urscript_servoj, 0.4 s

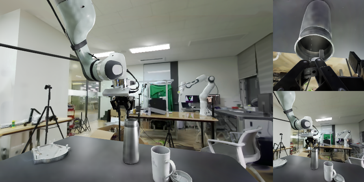R joints 6 16 -3 -121 9 155 -15, 658 43 263, 33 6 -94, -19 98 0, 46. Camera 88 -305 353, 90 42 8, 42 -91 0
servoj([0.1055, 0.2727, -0.0454, -2.1066, 0.1520, 2.7068, -0.2584])
rq_move(117)

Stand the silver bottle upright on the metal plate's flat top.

servoj([0.0985, 0.3539, -0.0343, -2.0763, 0.1637, 2.7622, -0.2679])
rq_move(118)
